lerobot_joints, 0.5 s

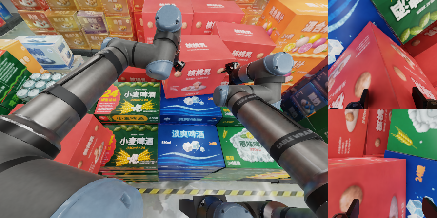R joints -91 -92 -114 -27 95 83, 606 -374 1177, 60 7 -80, -79 -10 -60, 87. L joints -107 -104 -84 -52 91 -157, 641 -81 1246, 47 -13 -87, 60 78 21, 64. Camera 90 -10 1671, 56 -4 -83, -4 -100 2
{"right_j1.pos": -91.0, "right_j2.pos": -91.9, "right_j3.pos": -113.8, "right_j4.pos": -27.3, "right_j5.pos": 94.7, "right_j6.pos": 83.2, "right_grip.pos": 100, "left_j1.pos": -107.0, "left_j2.pos": -104.5, "left_j3.pos": -84.1, "left_j4.pos": -52.4, "left_j5.pos": 90.9, "left_j6.pos": -156.7, "left_grip.pos": 73}

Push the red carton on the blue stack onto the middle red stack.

{"right_j1.pos": -90.9, "right_j2.pos": -91.9, "right_j3.pos": -114.1, "right_j4.pos": -27.0, "right_j5.pos": 94.7, "right_j6.pos": 83.3, "right_grip.pos": 100, "left_j1.pos": -107.1, "left_j2.pos": -104.6, "left_j3.pos": -82.9, "left_j4.pos": -53.0, "left_j5.pos": 90.8, "left_j6.pos": -156.1, "left_grip.pos": 26}
